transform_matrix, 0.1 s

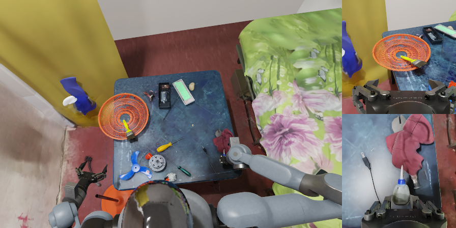R 255 -340 84, 9 0 -100, -10 -100 0, 36. L 296 331 228, 77 -22 -60, -29 -96 -3, 103. Camera 55 -35 1287, 40 -3 -92, -11 -99 -2
right matrix: 0.991 -0.099 0.092 0.255 -0.099 -0.995 -0.004 -0.340 0.092 -0.005 -0.996 0.084; gripper: 0.036
left matrix: 0.563 -0.290 0.774 0.296 -0.196 -0.957 -0.216 0.331 0.803 -0.031 -0.595 0.228; gripper: 0.103

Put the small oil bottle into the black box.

right matrix: 0.990 -0.097 0.103 0.274 -0.097 -0.995 -0.003 -0.327 0.103 -0.007 -0.995 0.084; gripper: 0.000
